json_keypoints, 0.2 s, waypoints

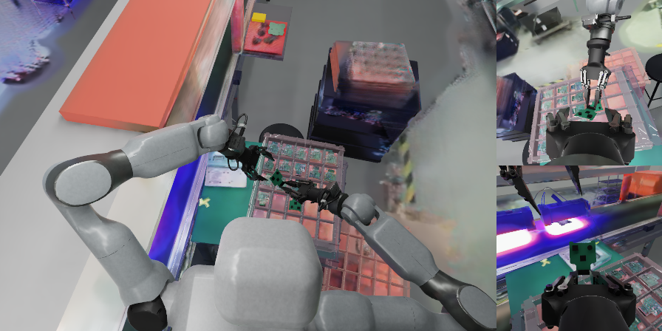R 443 -126 237, 47 70 -54, 83 -56 -2, 25. L 439 -63 357, 6 -65 -75, -92 25 -30, 73. Camera -49 -9 1244, 49 2 -87, 7 -100 2
{"right": {"points": [386.5, -210.5, 301.2, 424.3, -113.6, 237.4, 461.1, -138.6, 236.6]}, "left": {"points": [431.4, 15.2, 446.9, 396.3, -51.9, 342.8, 482.0, -74.9, 370.2]}}

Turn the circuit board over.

{"right": {"points": [395.1, -247.0, 318.1, 431.2, -146.0, 263.3, 449.7, -152.0, 268.0]}, "left": {"points": [432.8, 3.4, 432.0, 396.7, -62.9, 327.4, 483.8, -86.6, 354.9]}}
